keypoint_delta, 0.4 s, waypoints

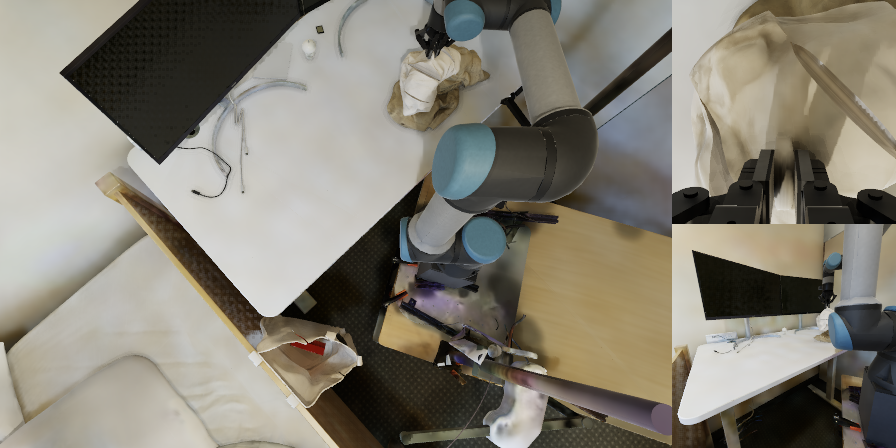R 268 883 724, 0 100 -1, 99 0 13, 10. Camera 1138, 0 97 25, 100 0 0

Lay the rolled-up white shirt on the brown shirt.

R598506574510501501491501500
